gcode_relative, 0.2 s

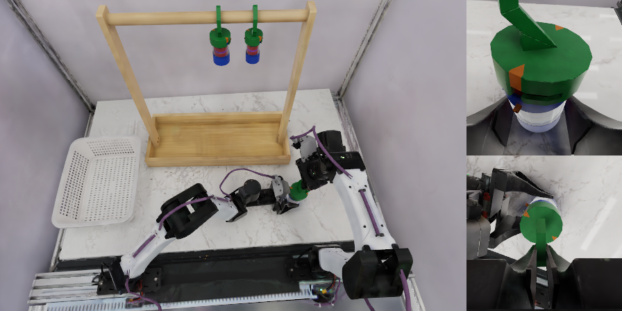R 238 -279 159, 35 23 -91, 39 -92 -8, 10. L 243 -266 30, 8 -99 -8, -100 -8 1, 56. Camera -105 -36 965, 50 -2 -87, -6 -100 -1

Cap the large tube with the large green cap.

T1 G91 G1 X1.4 Y2.1 Z-0.2 A0.0 B0.0 C0.0 S0.0
T2 G91 G1 X0.0 Y0.0 Z0.0 A0.0 B0.0 C0.0 S15.8
